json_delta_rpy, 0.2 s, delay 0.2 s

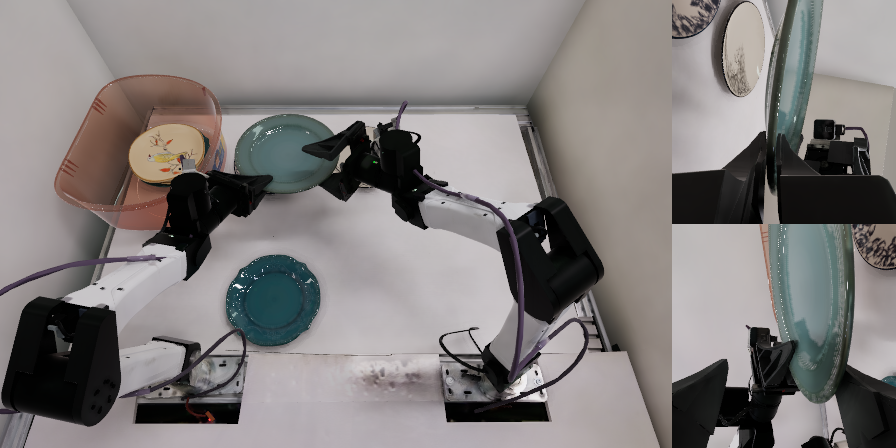R 382 55 230, 57 79 -23, -14 -18 -97, 83. L 365 165 195, 87 -38 -32, 28 -16 95, 6. Camera -109 11 854, 49 0 -87, 0 -100 0

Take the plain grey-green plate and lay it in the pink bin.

{"right": {"position": {"x": -17.5, "y": -22.7, "z": 4.0}, "rotation": {"roll": 0.1, "pitch": 0.0, "yaw": 0.2}, "grip": 0.96}, "left": {"position": {"x": 0.6, "y": -0.3, "z": 4.9}, "rotation": {"roll": -0.3, "pitch": -1.0, "yaw": -0.1}, "grip": 0.00}}
